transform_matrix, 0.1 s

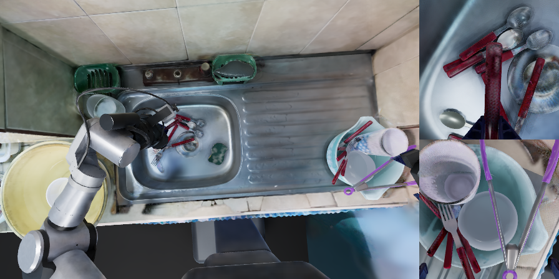R 230 -415 353, 14 -31 -94, -91 -42 0, 102. L 415 220 138, 20 -31 -93, -84 -55 0, 13. Camera 331 70 871, 5 0 -100, -7 -100 0
right matrix: 0.397 -0.907 0.141 0.230 -0.854 -0.421 -0.305 -0.415 0.336 0.001 -0.942 0.353; gripper: 0.102
left matrix: 0.510 -0.837 0.196 0.415 -0.779 -0.546 -0.308 0.220 0.365 0.005 -0.931 0.138; gripper: 0.013

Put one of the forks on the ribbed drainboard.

right matrix: 0.397 -0.907 0.141 0.230 -0.854 -0.421 -0.305 -0.415 0.336 0.001 -0.942 0.352; gripper: 0.103
left matrix: 0.501 -0.841 0.206 0.419 -0.780 -0.541 -0.313 0.218 0.375 -0.004 -0.927 0.149; gripper: 0.000
